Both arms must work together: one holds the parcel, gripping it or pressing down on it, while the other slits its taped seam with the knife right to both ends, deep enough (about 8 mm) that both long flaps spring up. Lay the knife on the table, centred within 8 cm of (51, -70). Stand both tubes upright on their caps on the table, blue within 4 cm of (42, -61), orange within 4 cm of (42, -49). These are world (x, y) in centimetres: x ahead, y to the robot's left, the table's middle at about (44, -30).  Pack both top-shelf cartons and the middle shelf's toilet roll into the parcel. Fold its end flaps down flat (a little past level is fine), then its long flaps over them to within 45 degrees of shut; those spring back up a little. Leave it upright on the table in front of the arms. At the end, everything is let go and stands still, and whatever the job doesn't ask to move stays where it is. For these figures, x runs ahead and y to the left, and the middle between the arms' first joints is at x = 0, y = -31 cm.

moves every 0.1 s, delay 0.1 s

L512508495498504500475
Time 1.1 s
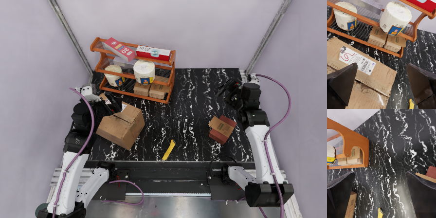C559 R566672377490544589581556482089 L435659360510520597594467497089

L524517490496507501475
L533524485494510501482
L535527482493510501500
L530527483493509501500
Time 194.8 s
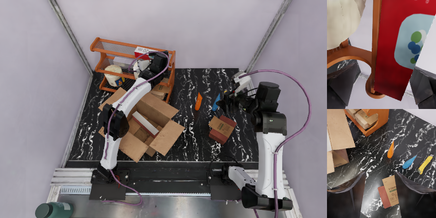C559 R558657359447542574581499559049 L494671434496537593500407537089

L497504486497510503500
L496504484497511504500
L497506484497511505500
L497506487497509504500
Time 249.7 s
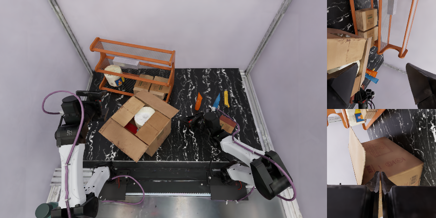C559 R517710362440538570524592470000 L426661359498549587507413549088

R502502500505498501500 L501503500
R501500500504498501500 L501503500
R499497500504498501500 L501502500
R498496499504498501500
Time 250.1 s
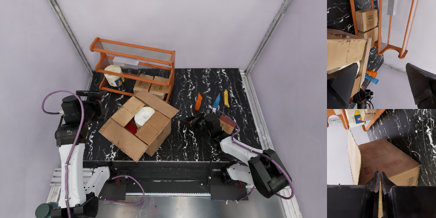C559 R518711362440538571524593471000 L426661359497549587507413549088

R499497499504498500500
R499498498503498500500
R499499498502498500500
hold
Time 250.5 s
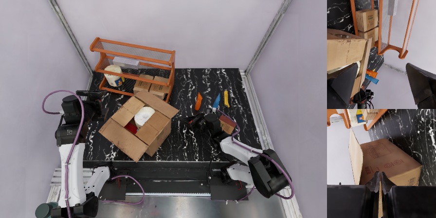C559 R518711362440536571524593473000 L426661360498549587507413549088

hold
hold
hold
hold
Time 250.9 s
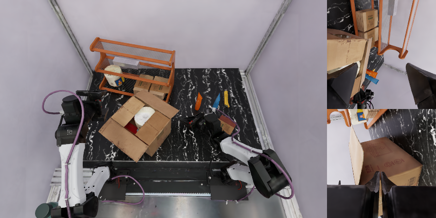C559 R518710362439535571524594474000 L426661360498549587507413549088

R488500509501500500500
R476500518502500501500
R474499520
R471484526505500503500
R471467531508501505500
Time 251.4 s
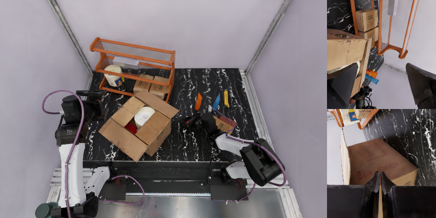C559 R514716364439539568527592471000 L426661360498549587507413549088

R481449534508502505500
R492440530505502504500
R498434516502500503500
R499432503499499501500
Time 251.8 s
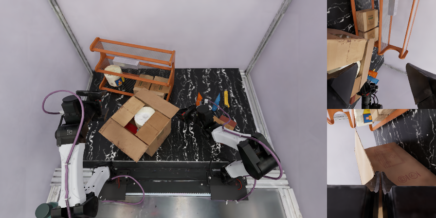C559 R508704373437532571523595478000 L426661359498549587507413549088

R490437486497496500500
R481446472495493499500
R475467462494493499500
R471483456493493498500
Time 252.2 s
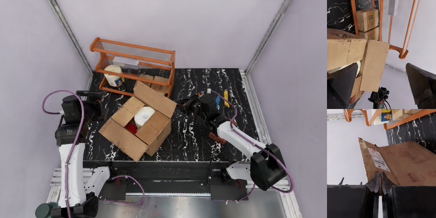C559 R506683372435528570521596482000 L426661359498550587507413550088

R475493462493496498500
R478499466494500499500
R478500468496503500500
R484498475498504501500
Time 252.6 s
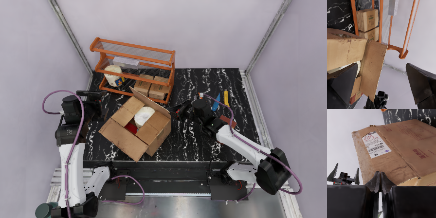C559 R497683359430532563526595480000 L426661359498550587507413550088

R487508478498504501500
R490520482498506500500
R491520485498505501500
R492513488499504502500
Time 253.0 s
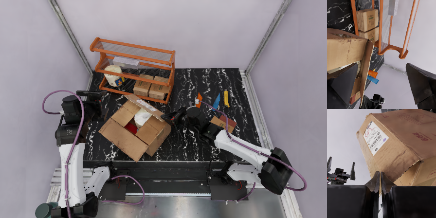C559 R492687351430534562527594479000 L426661359498550587507413550088

R504494492500505503500
R514483489500505503500
R512476476499503502500
R508474465497502500500
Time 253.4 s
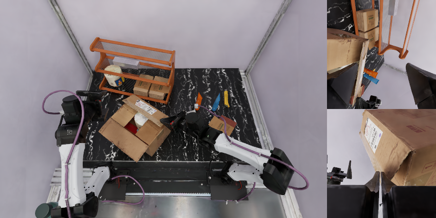C559 R493687348430532564525595479000 L426661359498550587507413550088

R502482461495501498500
R495494461494501497500
R492501463496502497500
R489506462497502498500
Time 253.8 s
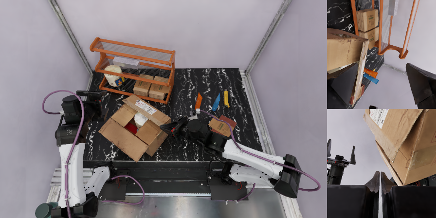C559 R492682335428533560525594479000 L426661359498550587507413550088

R493504474498503499500
R494510478498504500500
R493519479499505500500
R488527472499504500500
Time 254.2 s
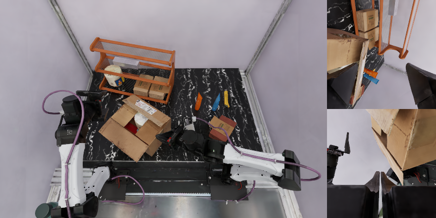C559 R487683324426534558527594479000 L426661359498550587507413550088

R489521478499504501500
R489519484500506503500
R488518485501507505500
R485524480502506505500
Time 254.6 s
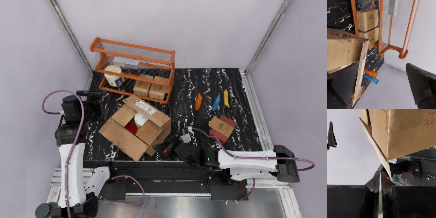C559 R484692315426536557529593479000 L426661359498550587507413550088

R488520484501505505500
R488518488501507506500
R487516489501508509500
R484523484502508508500
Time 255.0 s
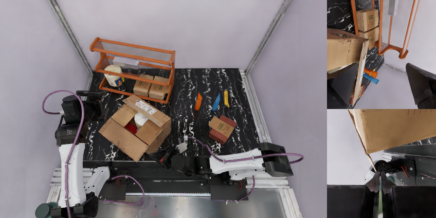C559 R479701309426534558528594480000 L426661359498550587507413550088

R489519488501507507500
R482506504501507507500
R473493518501507508500
R476490518501506507500
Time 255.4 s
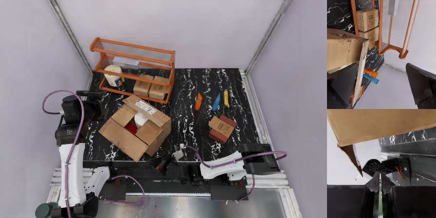C559 R475710305426532559526595481000 L426661359498550587507413550088

R470483519501504505500
R467475517500502505500
R469457509500501504500
R476448501
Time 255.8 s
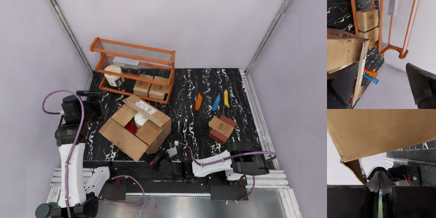C559 R467707311428529563521596480000 L426661359498550587507413550088

R493443499500494498500
R504439505500490496500
R516441518500484495500
R522447530500482494500
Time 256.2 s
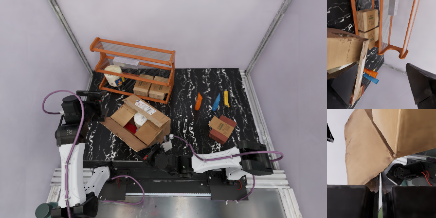C559 R463688313423527558520596481000 L426661359498550587507413550088

R526470532501482492500
R526489525500483491500
R521501514500484492500
R520509513499488494500
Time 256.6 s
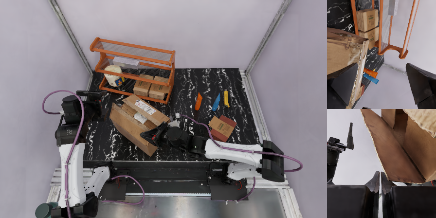C559 R471680327419529551524596483000 L426661359498550587507413550088

R521512515499491496500
R517512509499493497500
R515517509500495498500
R512518508501495499500
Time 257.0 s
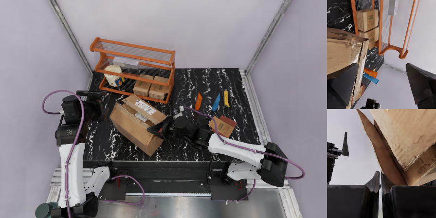C559 R477684335418533547529594484000 L426661359498550587507413550088

R509514505501496500500
R506505504501497501500
R510485494502498502500
R518473487
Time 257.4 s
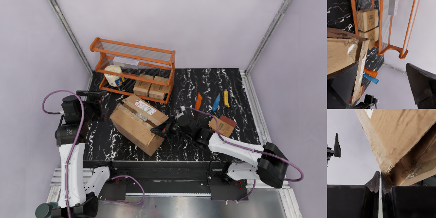C559 R480689336417535543531594484000 L426661359498550587507413550088

R529462479
R536459474
R543461469499500498540
R547463467497501497540
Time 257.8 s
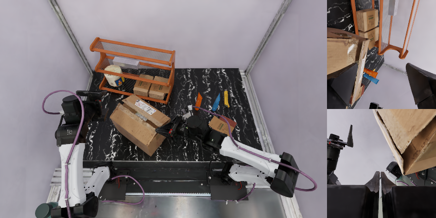C559 R488678331415529544526596488003 L426661359498550587507413550088

R535475475497501496540
R521489485496501496540
R507504494496501494540
R501510498495501494534
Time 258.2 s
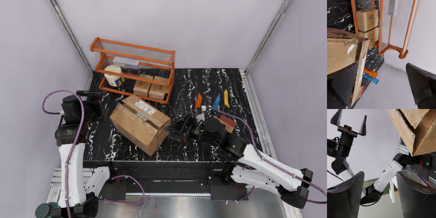C559 R499667324414526544524596489066 L426661359498550587507413550088

R500505498497501496512
R501498498498501498506
R501495498
R500493499
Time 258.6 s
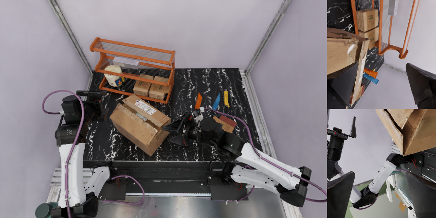C559 R499671324416533543530594486089 L426661359498550587507413550088

R500496500
hold
hold
hold
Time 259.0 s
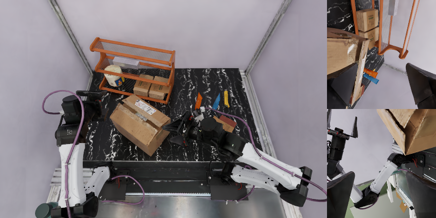C559 R499670324417533544530594485089 L426661359498550587507413550088

hold
hold
hold
hold
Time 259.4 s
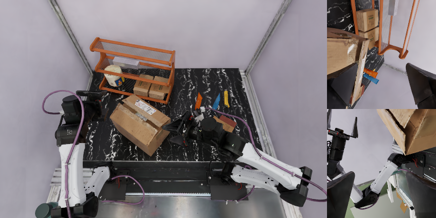C559 R499670324417533544530594485089 L426661359498550587507413550088

hold
hold
hold
hold
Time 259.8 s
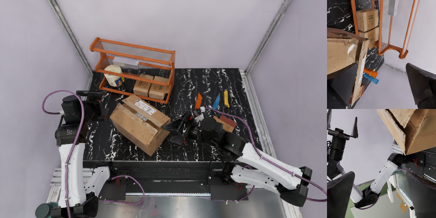C559 R499670324417533544530594485089 L426661359498550587507413550088

hold
hold
hold
hold
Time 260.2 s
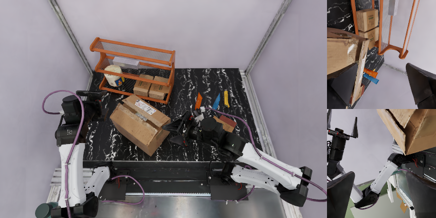C559 R499670324417533544530594485089 L426661359498550587507413550088

done
